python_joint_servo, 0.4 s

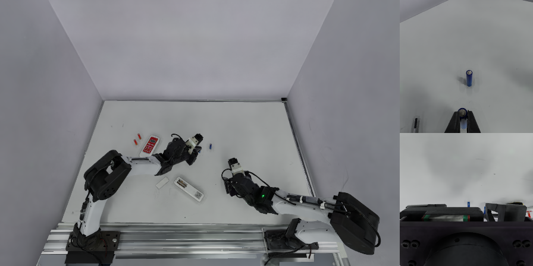R joints 56 76 30 1 27 24, 244 -170 88, 72 27 -64, -36 93 0, 68. L joints -46 125 72 25 3 5, 398 -23 65, 57 -67 -48, -78 -63 -5, 9. Camera -116 -25 964, 56 -1 -83, -1 -100 0
right.servo_j([0.982, 1.328, 0.519, 0.010, 0.463, 0.422])
right.gripper.move(0.068)
left.servo_j([-0.801, 2.190, 1.256, 0.435, 0.060, 0.081])
left.gripper.move(0.009)

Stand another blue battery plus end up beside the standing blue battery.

right.servo_j([1.141, 1.398, 0.513, 0.111, 0.436, 0.394])
left.servo_j([-0.823, 2.255, 1.232, 0.678, 0.011, -0.003])
left.gripper.move(0.002)
